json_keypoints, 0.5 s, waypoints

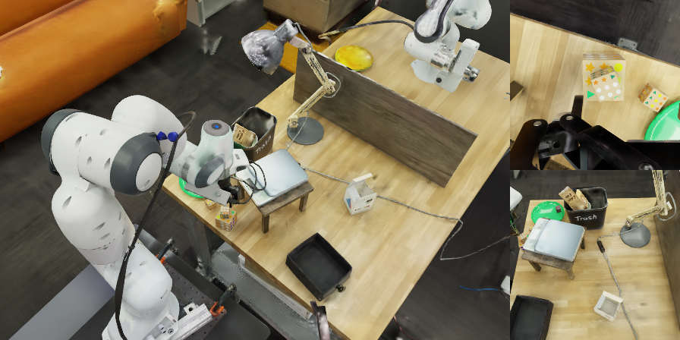R 372 70 138, -5 2 -100, -23 97 3, 85. Camera -133 -480 1295, 47 37 -80, 62 -78 0
{"arm": {"points": [377.2, 67.4, 257.8, 383.9, 19.3, 136.2, 359.4, 121.2, 139.7]}}

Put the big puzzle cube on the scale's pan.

{"arm": {"points": [378.2, 52.7, 261.3, 390.8, 1.6, 141.3, 365.2, 103.7, 141.3]}}
